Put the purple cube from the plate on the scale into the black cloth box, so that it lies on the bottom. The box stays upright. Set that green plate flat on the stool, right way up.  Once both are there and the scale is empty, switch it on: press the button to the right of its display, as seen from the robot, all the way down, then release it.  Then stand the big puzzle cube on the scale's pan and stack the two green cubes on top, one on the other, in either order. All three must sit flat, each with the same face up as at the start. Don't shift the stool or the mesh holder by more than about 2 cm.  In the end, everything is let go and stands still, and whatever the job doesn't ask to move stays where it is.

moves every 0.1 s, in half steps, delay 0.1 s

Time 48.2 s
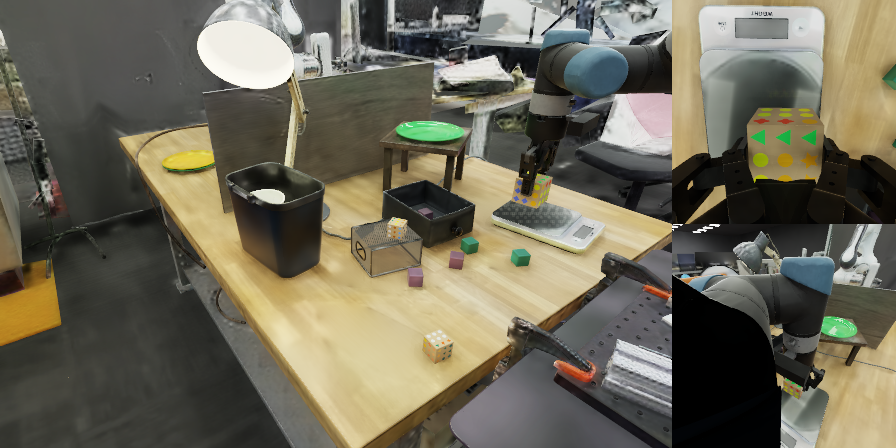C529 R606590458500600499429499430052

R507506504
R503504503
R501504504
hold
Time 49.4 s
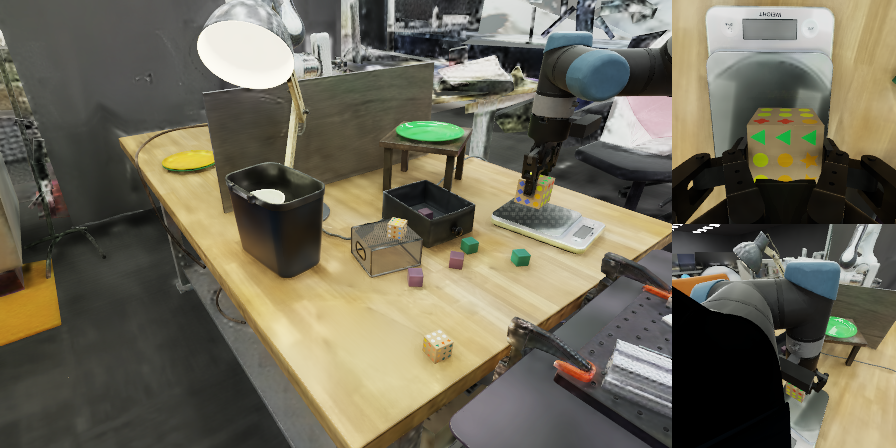C529 R608591459500600500429500430052

R500544498
R501544498
R501538496
R501530496
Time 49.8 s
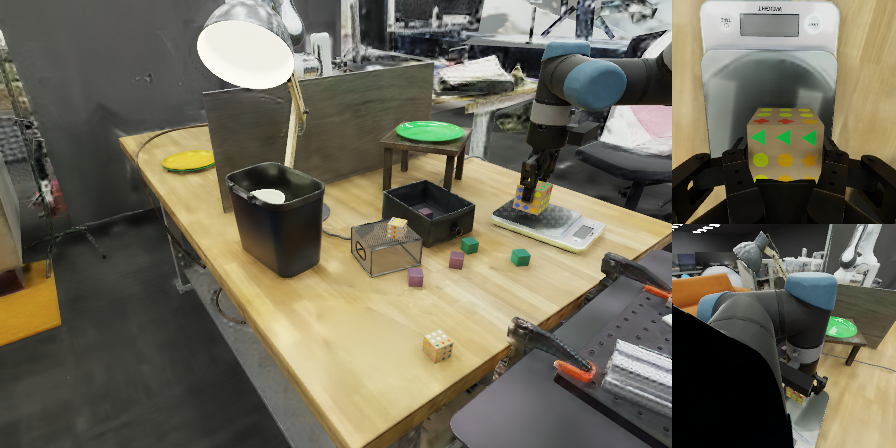C529 R608596459500600500429500430052

R501522496
R499518496
R499512496
R499508496
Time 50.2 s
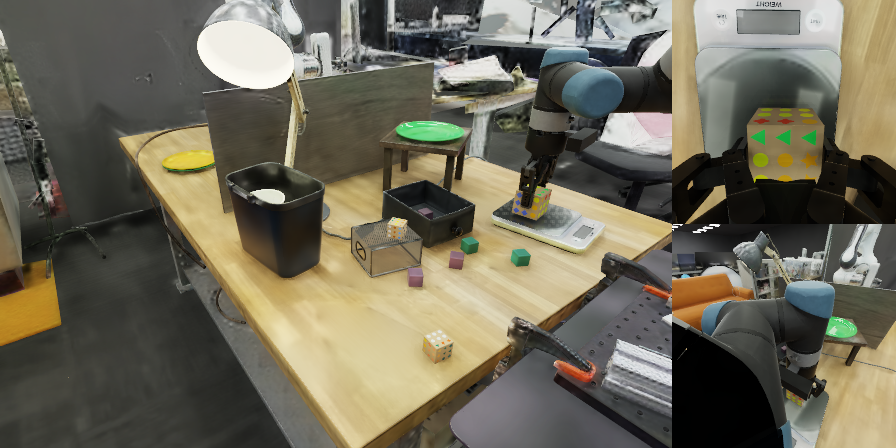C529 R608598459500600500429500430052

R501506496500502500523
R501504496500502500523
R499504496500502500523
R500502498500500500523
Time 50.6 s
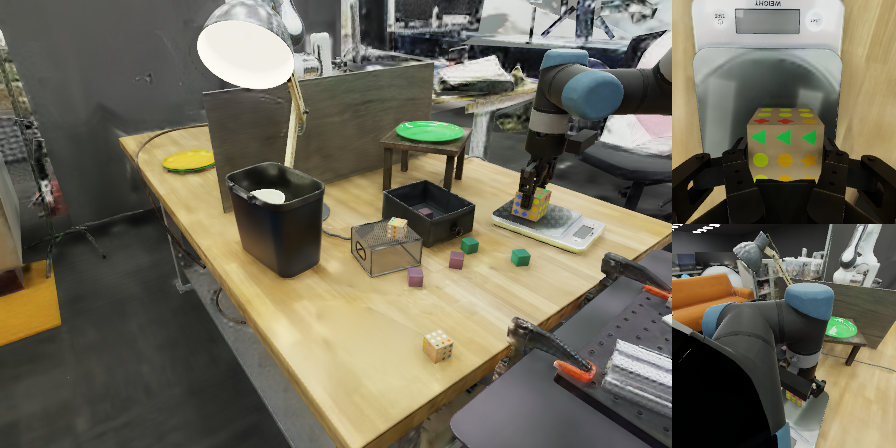C529 R608599459500600500428500430052

R500502498500500500523
R500500500500500500510
hold
hold
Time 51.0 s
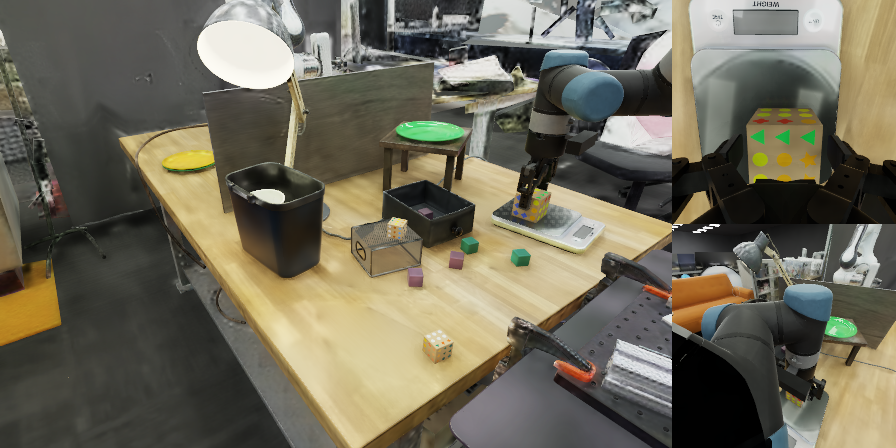C529 R608599459500600500428500430075

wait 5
R500460500
R500420500
R483396490500516500479
R466384479500530500479
R468408479500530500479
R473436482500524500490
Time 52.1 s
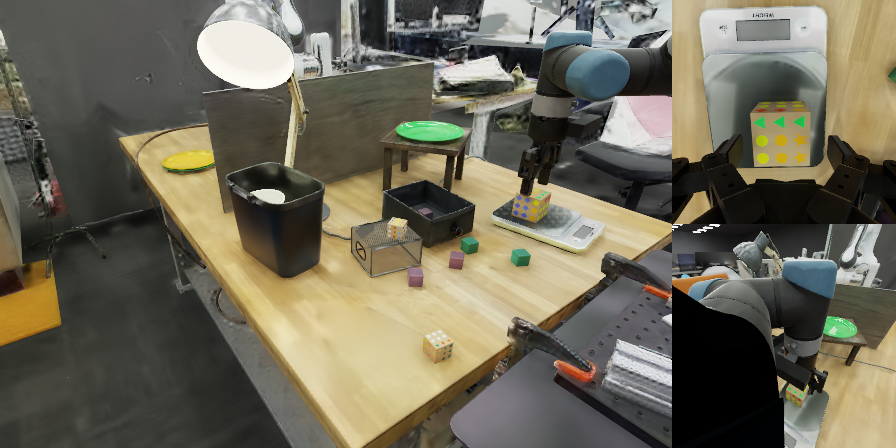C529 R606587457500600500423500436068

R483462488500514500486
R490480492500508500500
R495488495
R497494497
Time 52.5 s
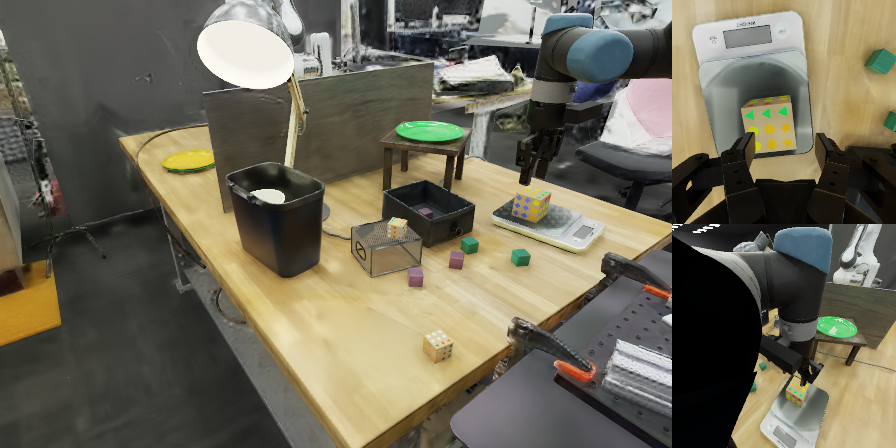C529 R604583456500600500419500441054

hold
hold
hold
R500504500
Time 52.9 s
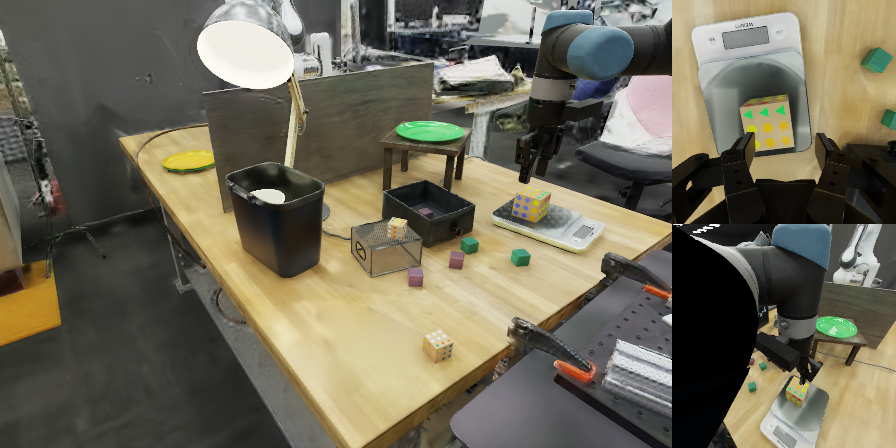C529 R603582456500600500419500441054

hold
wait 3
R489508496
R461518483500508500500
R419532464500518500500
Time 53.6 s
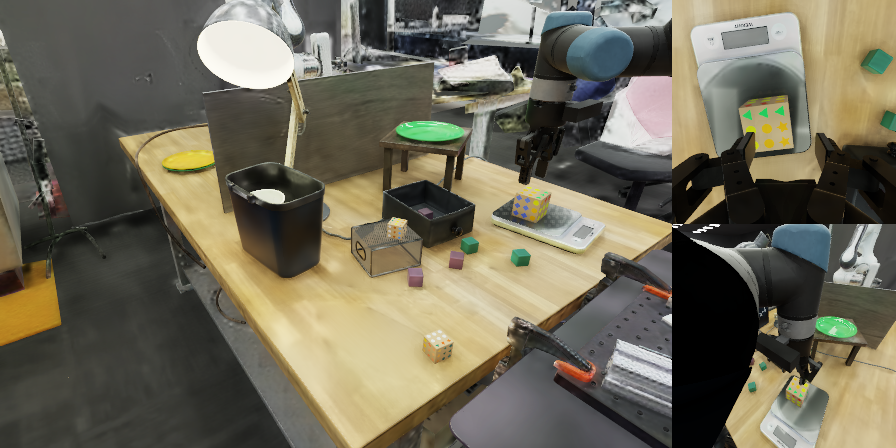C529 R603583455500600500419500441054

R377548439500528500500
R344560414500536500500
R327566395500542500500
R329566385500544500500
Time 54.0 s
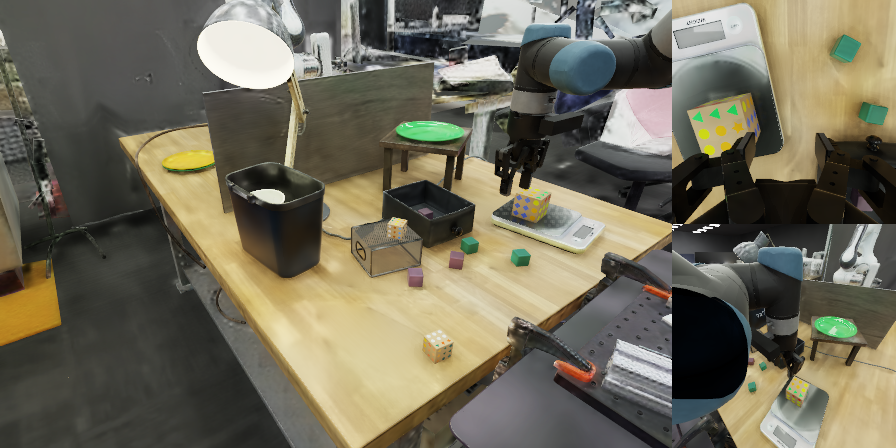C529 R588589448500600499413500451054

R346560389502540500500
R382546409502532500500
R421532437502522500500
R454518462502512500500
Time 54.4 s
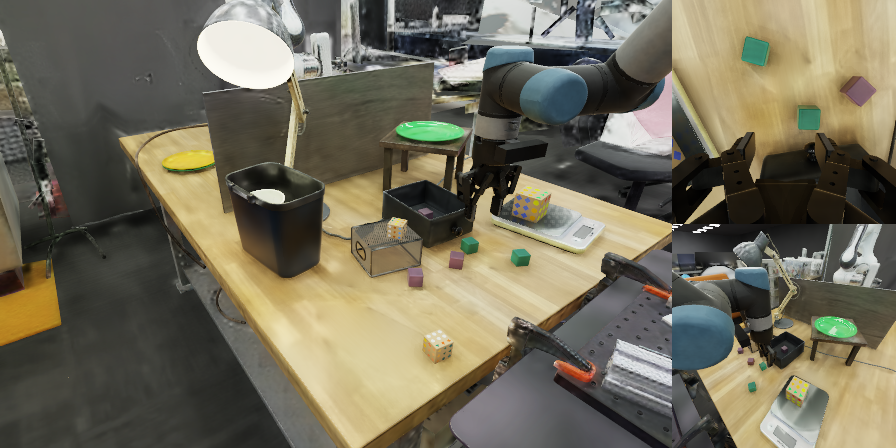C529 R569596434500600499406500465054

R477510481500506500500
R490504492
R495502497
hold
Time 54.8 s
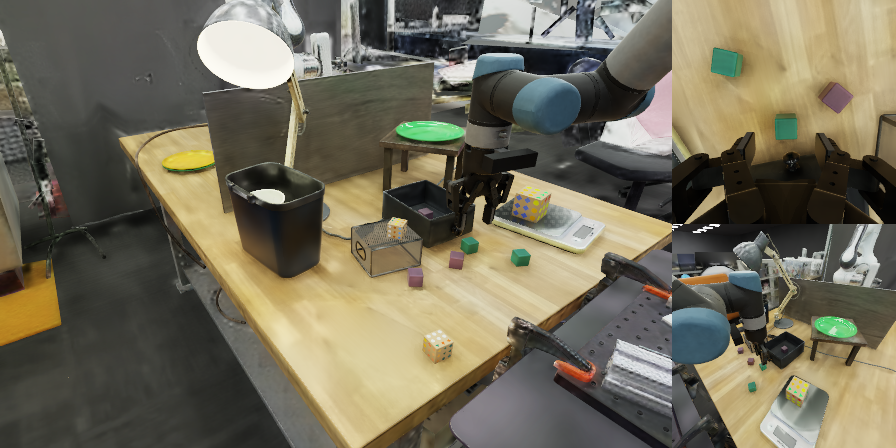C529 R567597433500600499406500467054

hold
hold
hold
hold
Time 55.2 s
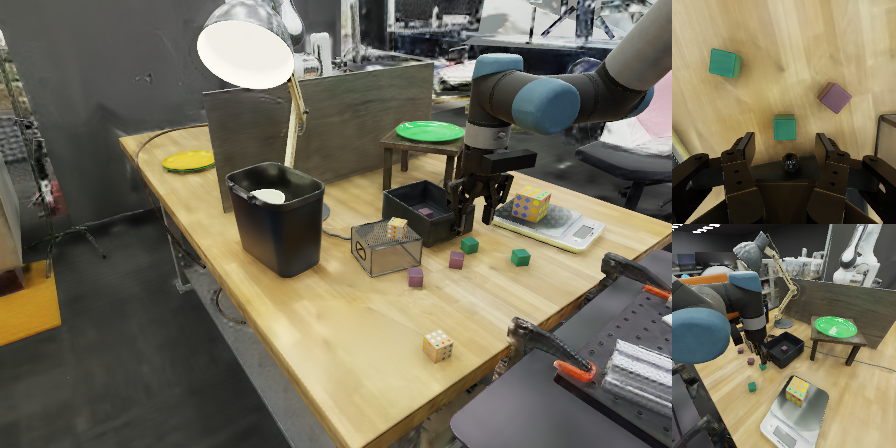C529 R567597432500600499406500467054

R500510502500498500500
R500522502500494500500
R500534502500492500500
R500538502500490500500
R500542500500492500500
R500544500500494500500
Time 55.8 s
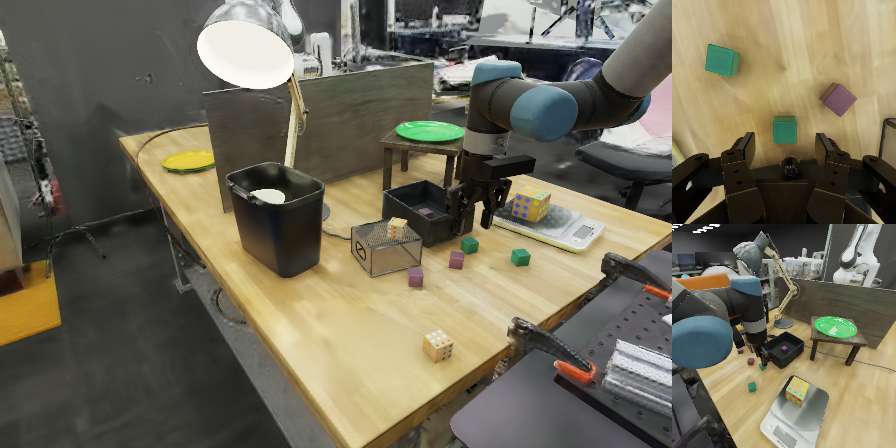C529 R567601433500600499407500464054

R500546500
R500544500
R502538500
R502532500
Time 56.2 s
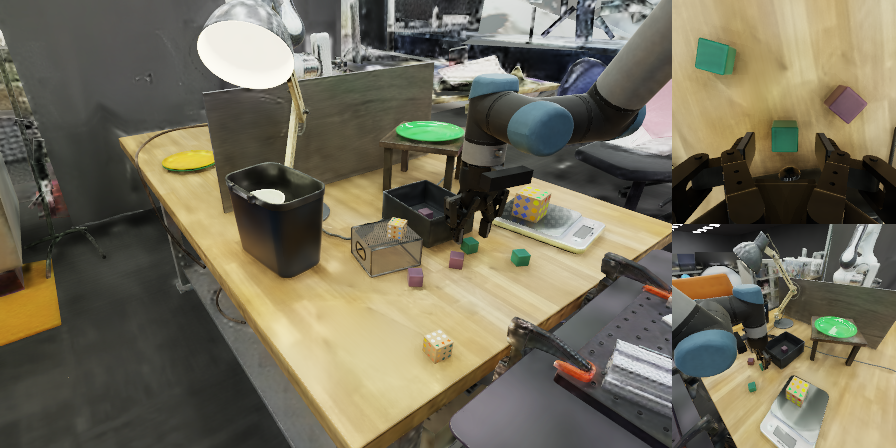C529 R567606433500600499407500463054

R502522500500500500484
R502514500500500500484
R500508500500500500484
R500504500
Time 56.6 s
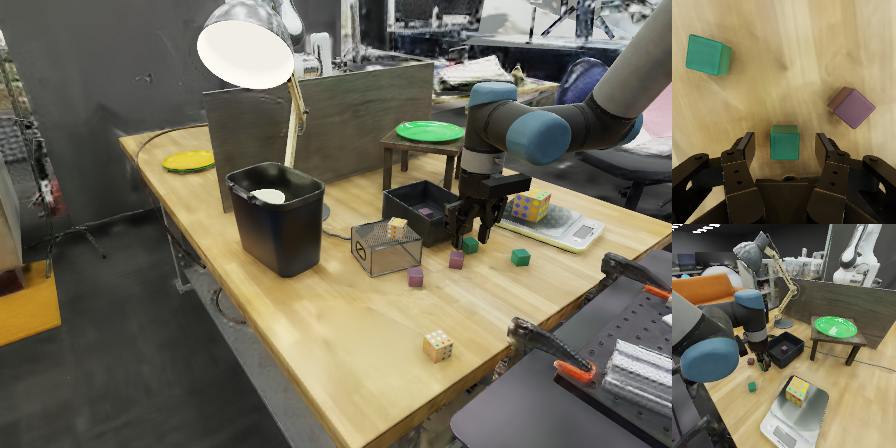C529 R567609433500600499407500463042

R500502500500500500491
hold
hold
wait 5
R500498500500500500462
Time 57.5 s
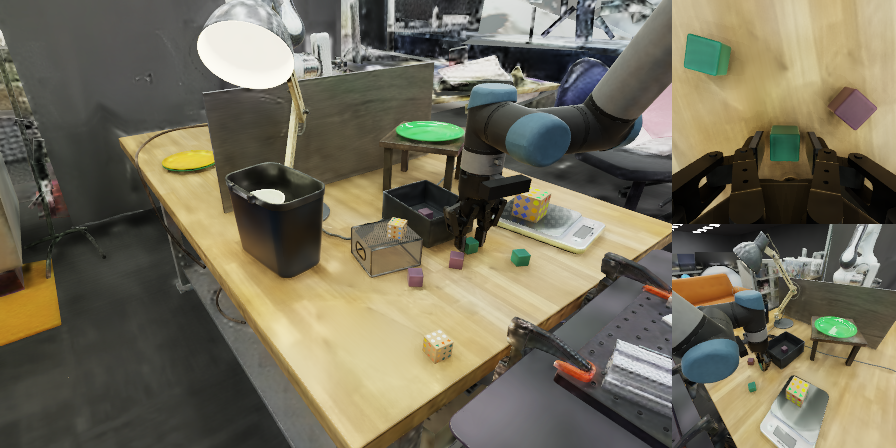C529 R567609433500600499407500463038

R502498500500500500462
R500496500500500500462
R500494500
R500472500500500500470
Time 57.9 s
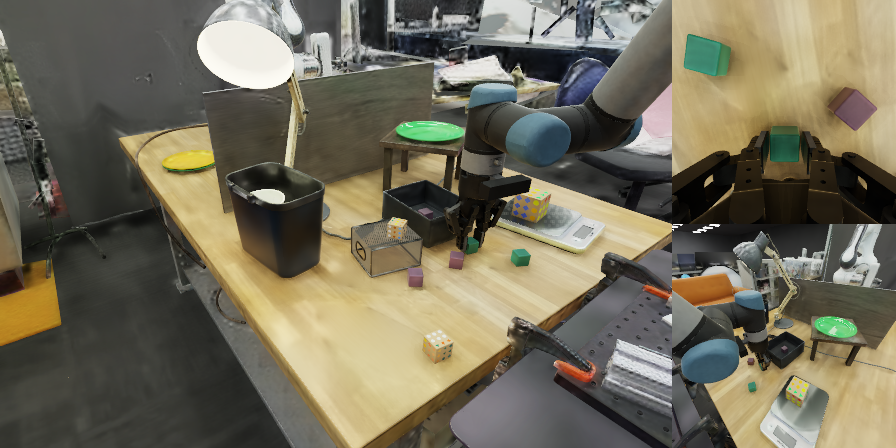C529 R567609433500600499407500463024

R500448500500500500476
R517424510500490500476
R534406521500480500476
R553394535500470500490
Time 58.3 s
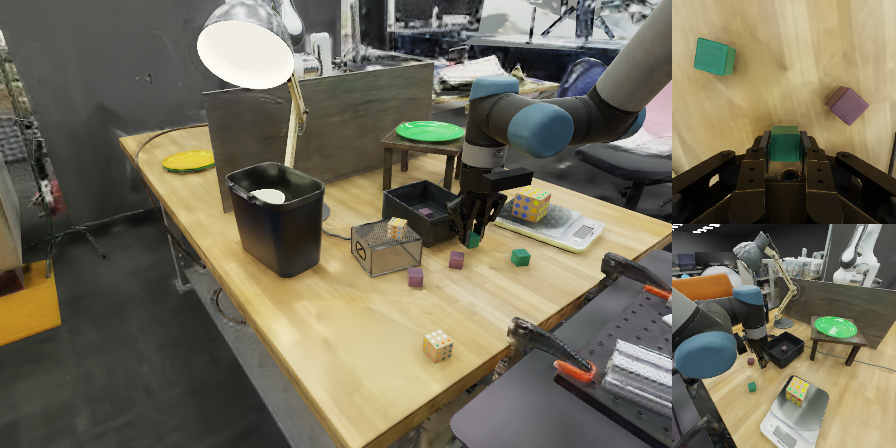C529 R568603433500600499408500461024

R568386543500464500490
R558410538500470500490
R541436527500478500490
R525462517500488500490
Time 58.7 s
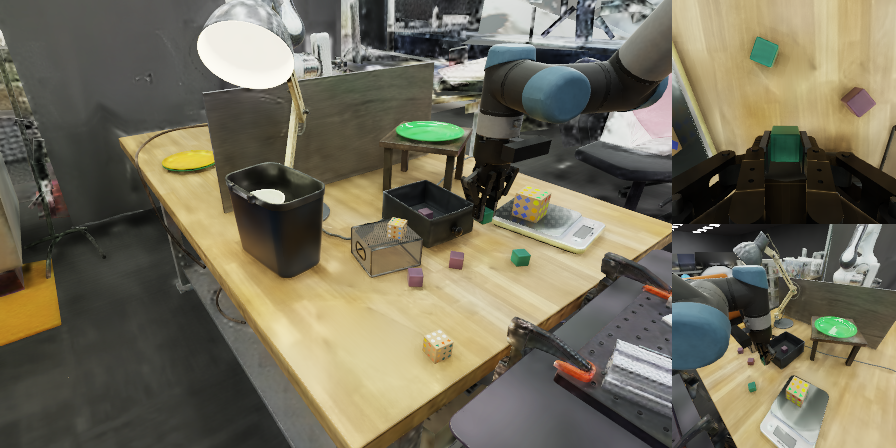C529 R575592437500600499414500449024

R513478509
R508488506
R505492503
R503494503
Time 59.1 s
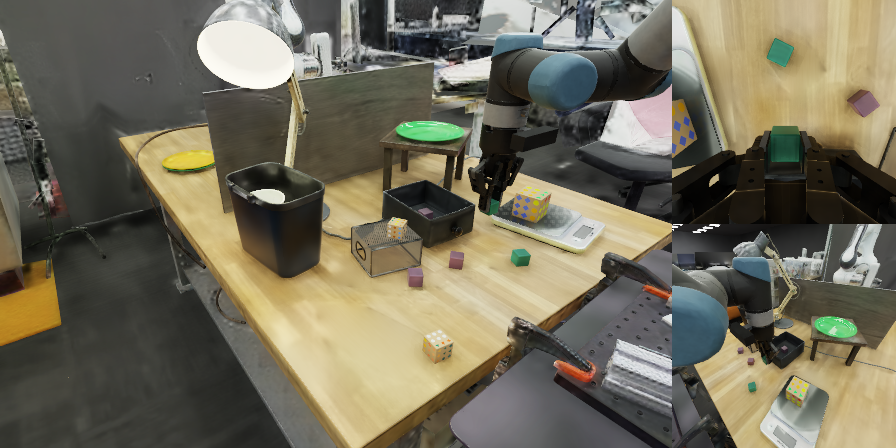C529 R576589438500600499415500447024

R502496501
hold
hold
hold
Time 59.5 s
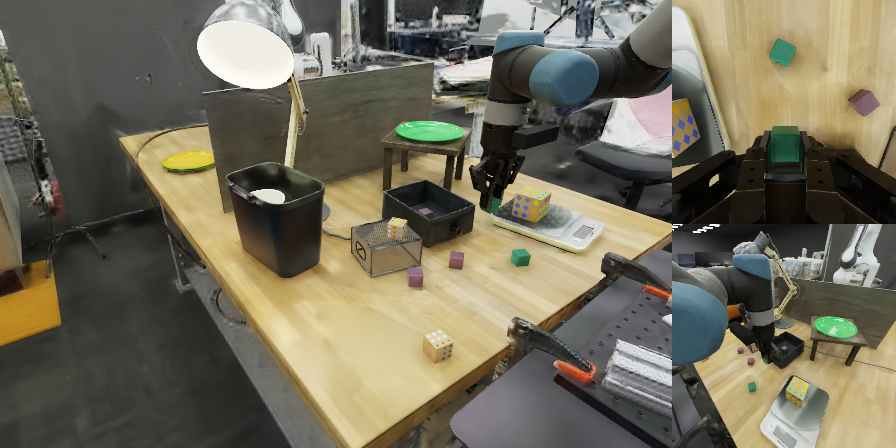C529 R577589439500600499415500447024

hold
R511500510500498500490
R543494535500490500490
R588484569500480500490
R636476597500472500490
R673472613500466500490
R682472609500464500490
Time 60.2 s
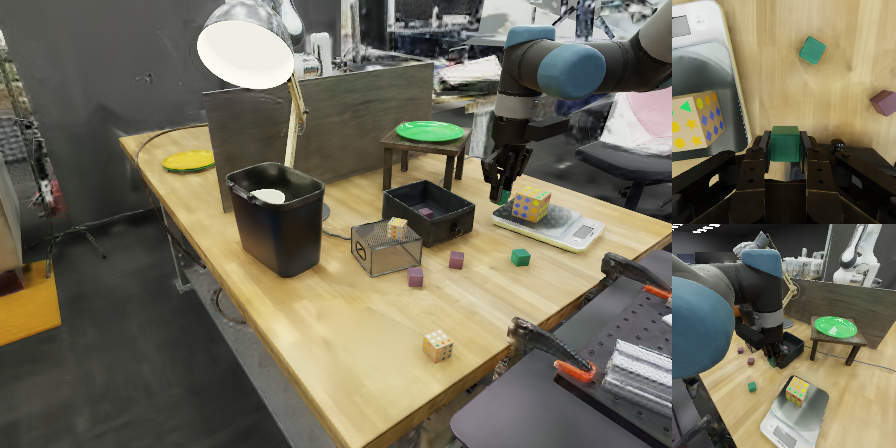C529 R588586448500600500420500440024

R657478588500470500490
R612486558500478500490
R569494533498488500490
R537500516498494500490
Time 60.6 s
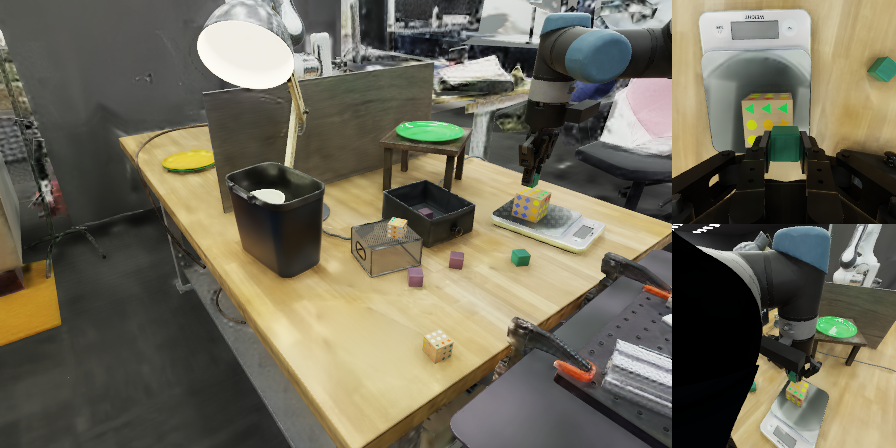C529 R605583458500600501427500431024

R516502506
R507504503
R502506500
R500506500
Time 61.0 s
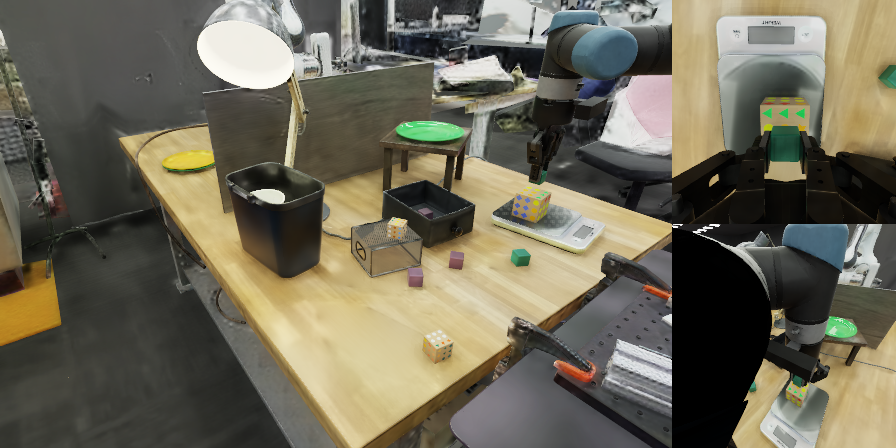C529 R608583459500600500428500431024

R500504500
hold
hold
hold
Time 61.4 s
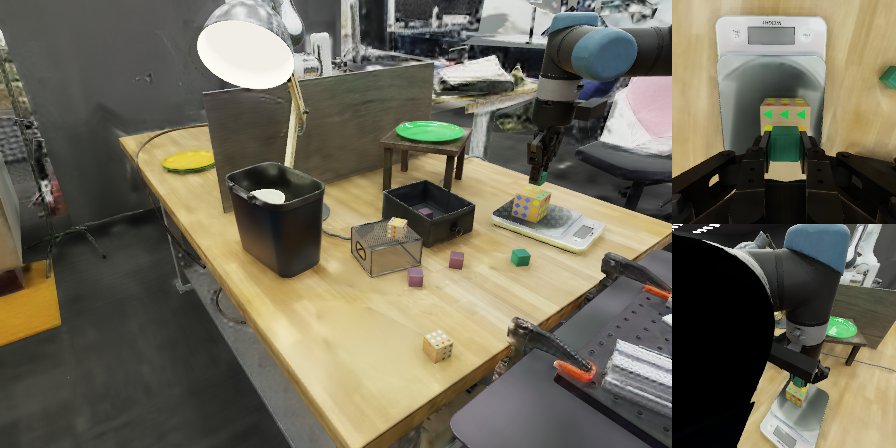C529 R608583459500600499428499430024

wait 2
R500512500
R500524500
R500530502
R500528502
R500524502
R500518500
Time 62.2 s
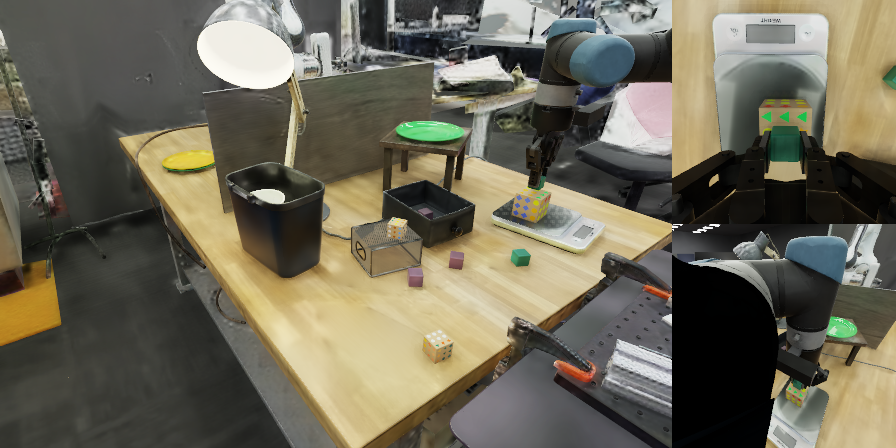C529 R608586459500600499428499430024

R500514500
R500510500
R500506500
hold
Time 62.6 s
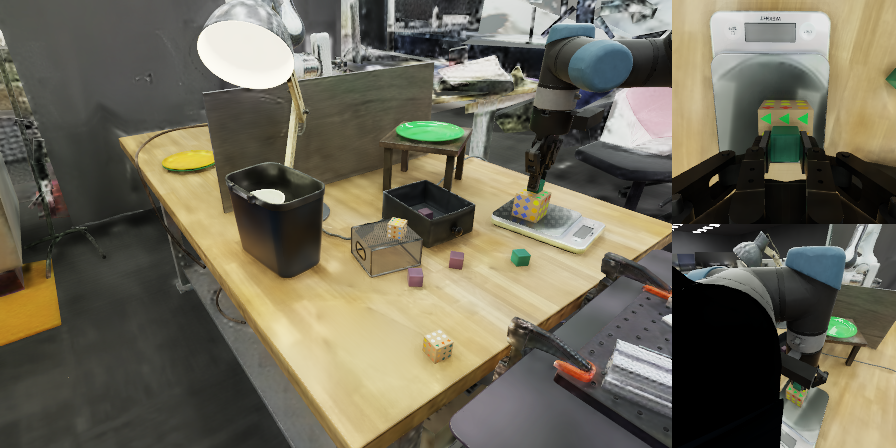C529 R608588459500600499428499430024

hold
R500502500502498500518
R500500500502498500518
R500500500500498500518
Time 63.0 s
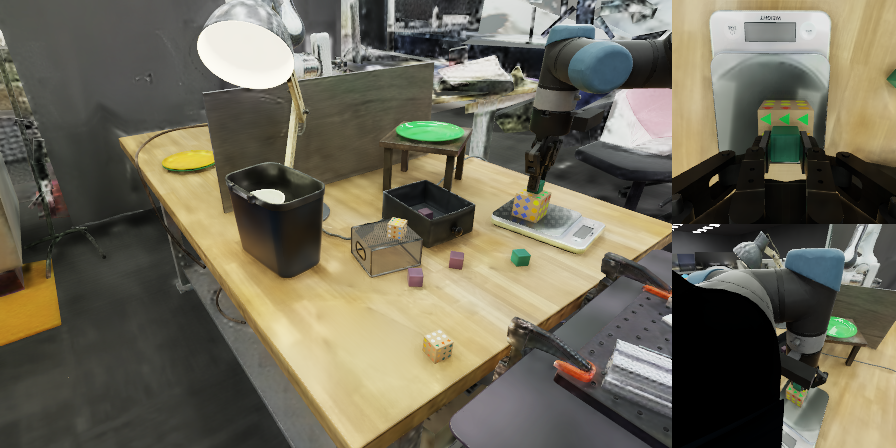C529 R608588459500600500428500430024

R500500500500500500518
R500498500500500500517
hold
hold
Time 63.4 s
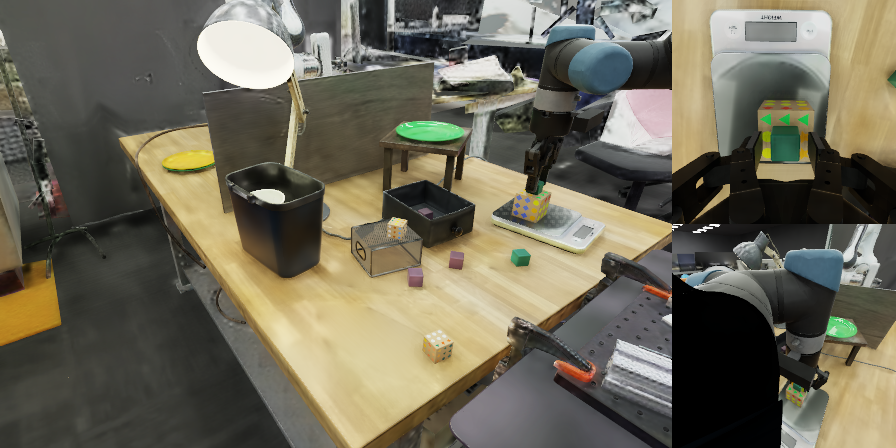C529 R608588459500600500429500430041

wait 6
R500470500
R500440500
R492416483500484500512
R481402465500468500512
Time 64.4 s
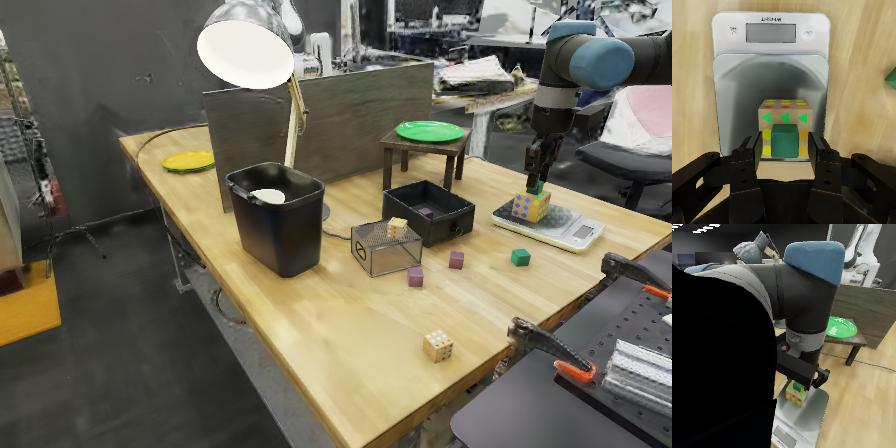C529 R607583458500600500430500429041

R482422467500470500512
R485446473500476500512
R490470482500484500507
R493486489500492500500
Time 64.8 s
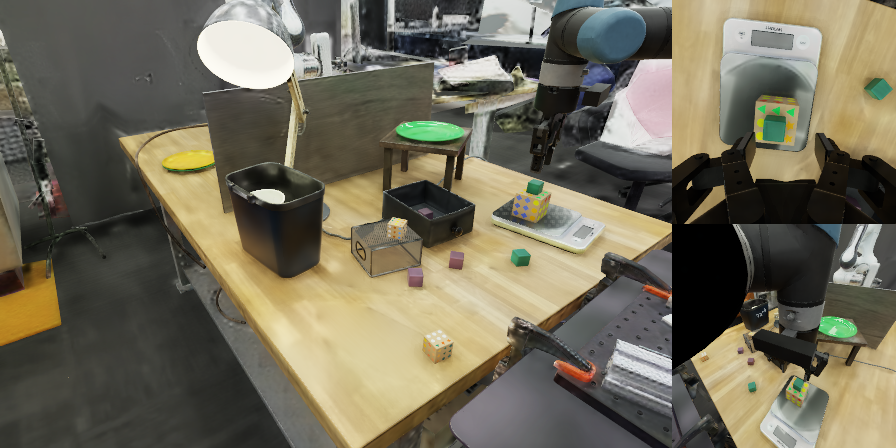C529 R606575455500600500437500422053

R496494493
R497500495
hold
hold
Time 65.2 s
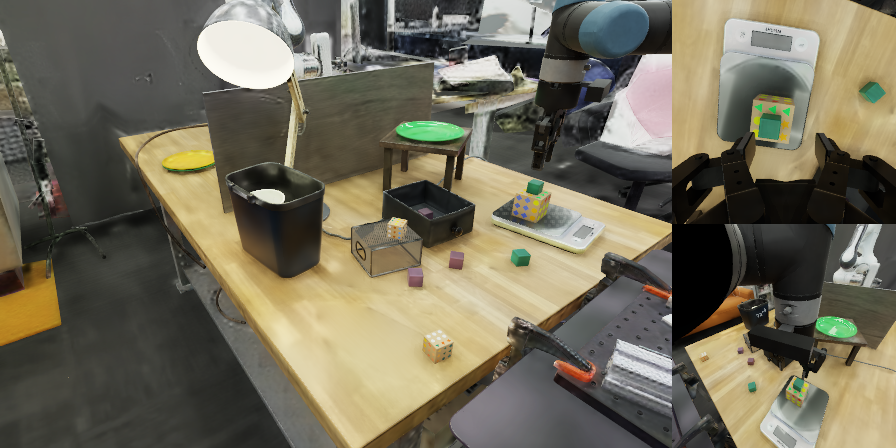C529 R605574454500600500439500421054

hold
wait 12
R497504495500494500500
R484520477500480500500
R468544452500462500500
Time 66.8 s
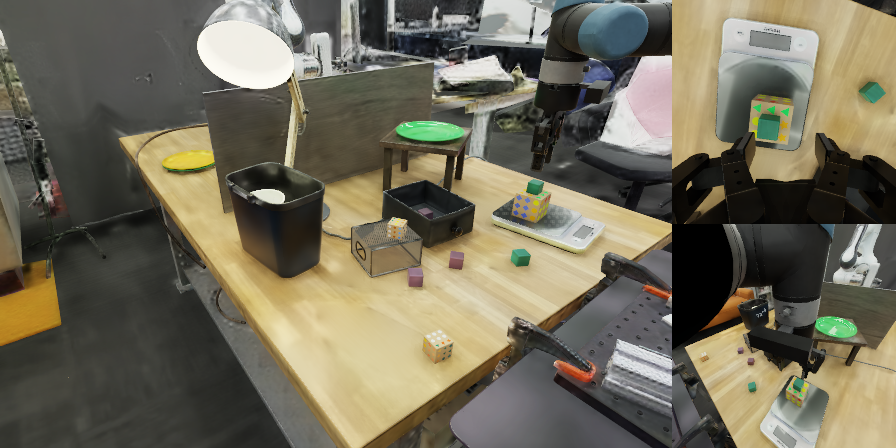C529 R605575454500600500439500420054

R448568420500440500500
R432588389500420500500
R424598364500406500500
R423600348500400500500
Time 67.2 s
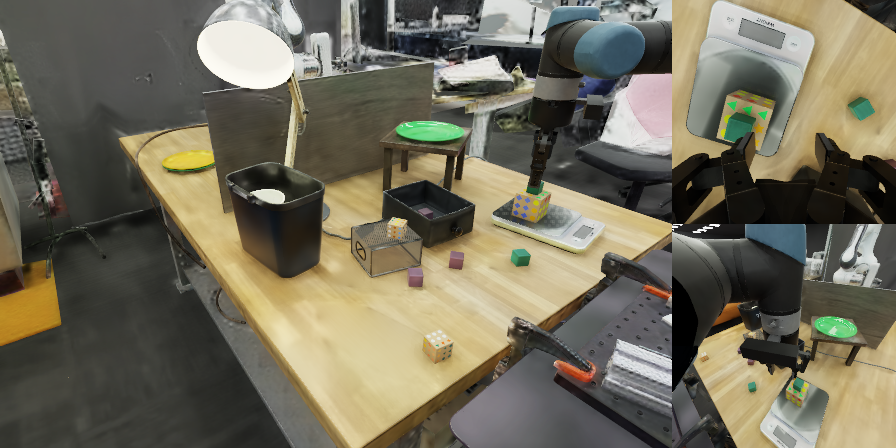C529 R599583444500600500462500408054

R430592346500402500500
R441578358500412500500
R456556385500432500500
R471536423500454500500
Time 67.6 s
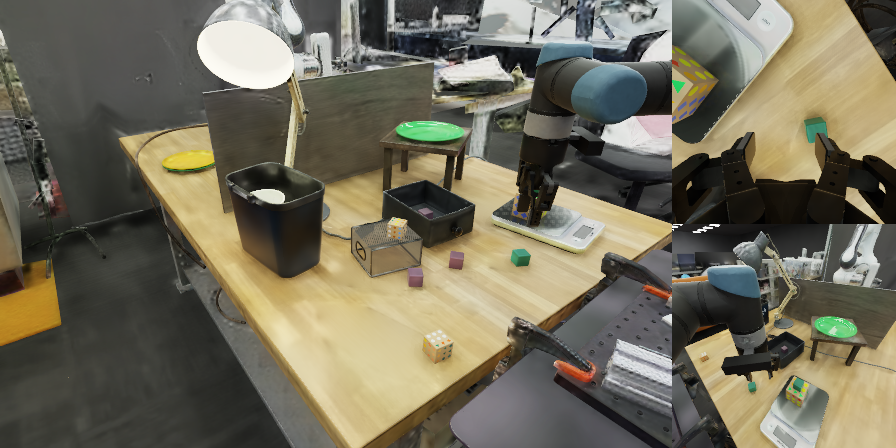C529 R591594427500600500500500400054

R483520453500472500500
R490508474500486500500
R494502485500492500500
R496500491
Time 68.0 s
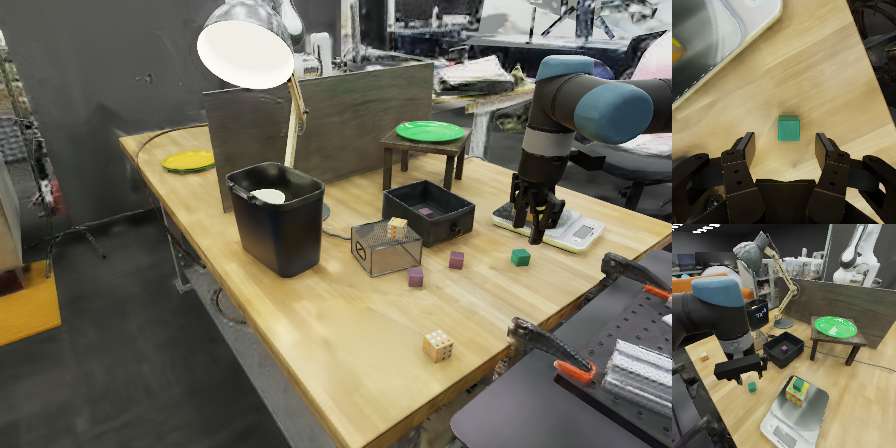C529 R589597422500600500511500401054

R497498495
R497498497
hold
hold
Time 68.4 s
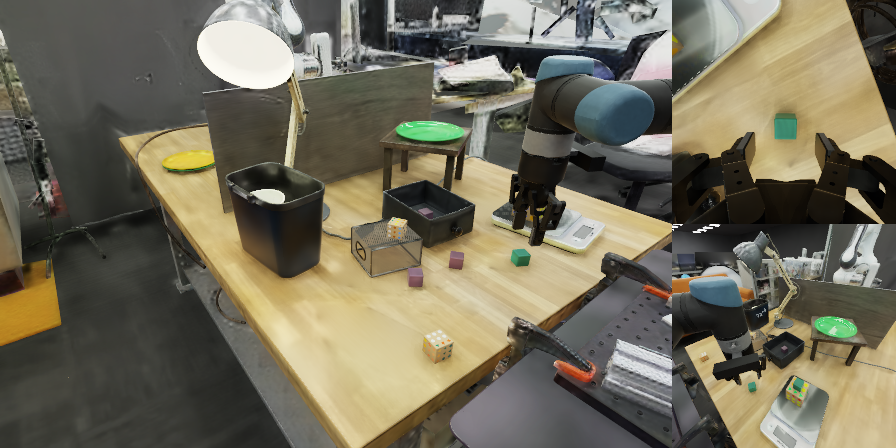C529 R589597421500600500512500401054

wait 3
R502514500
R502526500
R502536500
R502540500
R502546500
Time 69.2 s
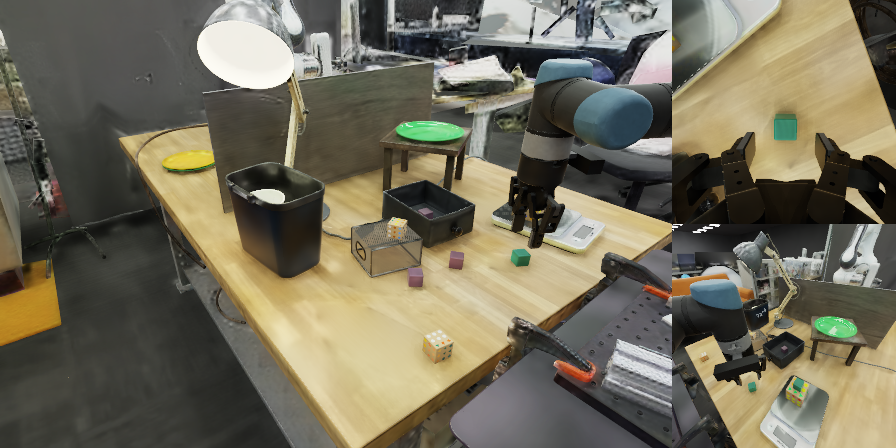C529 R589599421500600500512500401054

R502548500
R502550500
R502550500
R502544500
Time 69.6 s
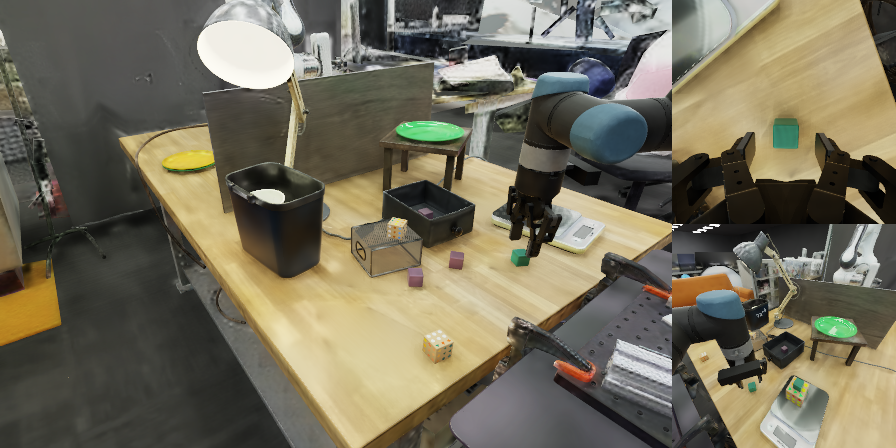C529 R589604421500600500512500401054

R501538498
R501526498500502500484
R501518498500502500484
R501512498500502500484
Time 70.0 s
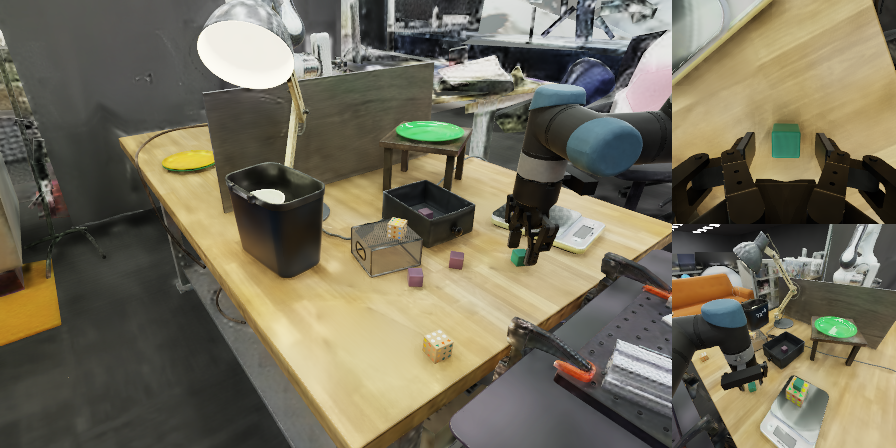C529 R589608421500600500512500401054

R502508500
R502506500498500500491
R502504500
hold
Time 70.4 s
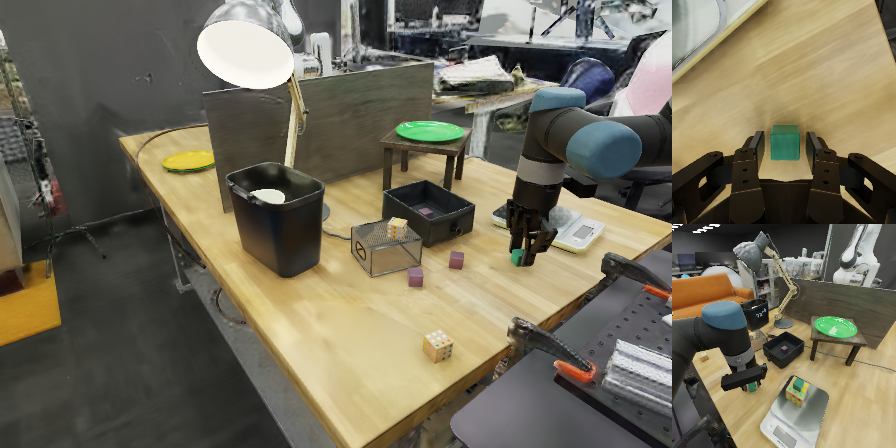C529 R589609421500600500512500401038

hold
hold
hold
hold
hold
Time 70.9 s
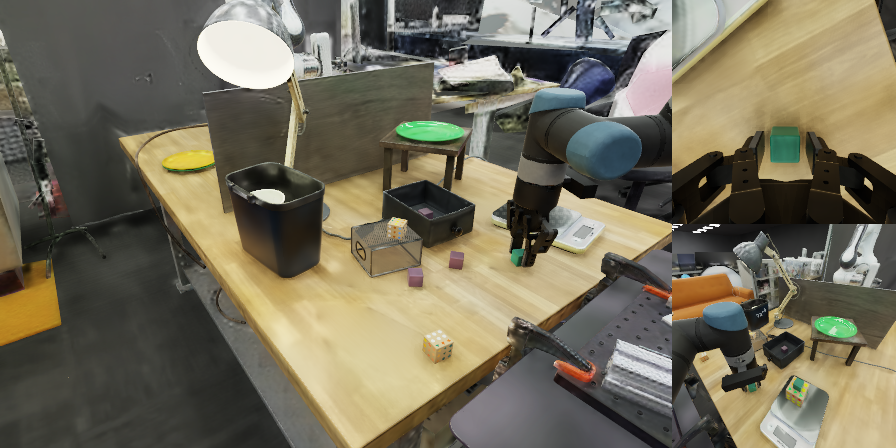C529 R589609421500600499512499401038

R498498500500500500462
R498496500502500500462
R498494500502500500462
R498494500
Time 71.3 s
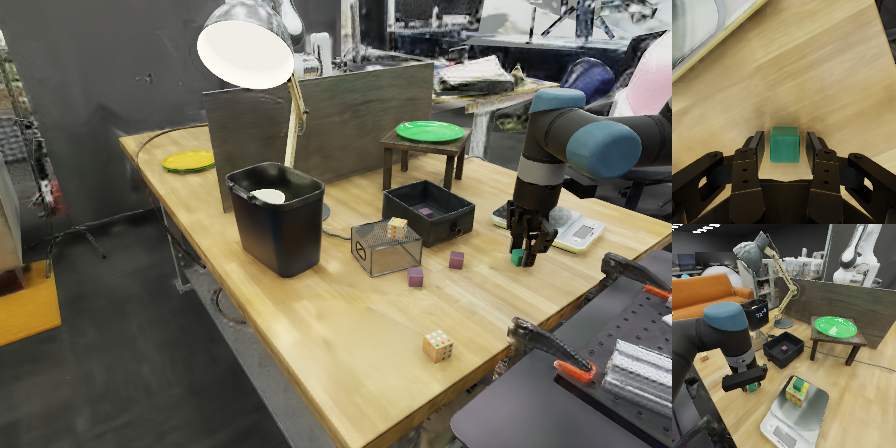C529 R589609421500600499512499401030

R500470500502500500470
R500450500500500500476
R508422515500516500476
R516402531500532500476
